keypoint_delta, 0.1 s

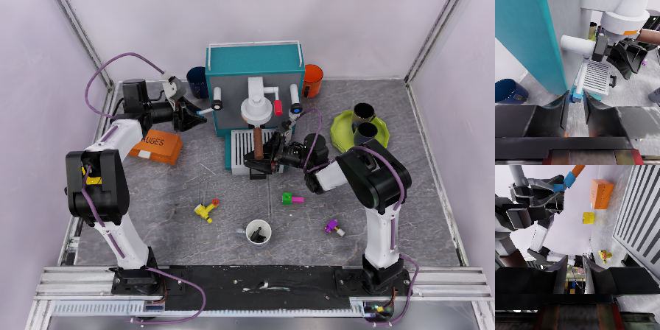R -16 812 478, -97 0 25, 0 100 -1, 32. L -156 768 605, 92 21 33, 34 -2 -94, 27. Camera 952, -2 87 49, 100 2 0

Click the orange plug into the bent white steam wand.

R500500500500495500500504500 L495493512502493477515492471
